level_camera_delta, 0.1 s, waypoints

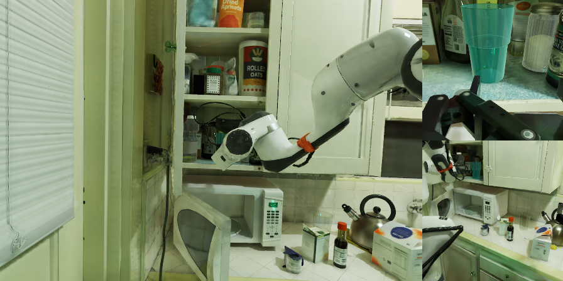R 98 84 921, 7 15 99, 100 3 -7, 89. Camera 516, 0 5 100, 100 -4 0

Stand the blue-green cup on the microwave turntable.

R488502508501496497499
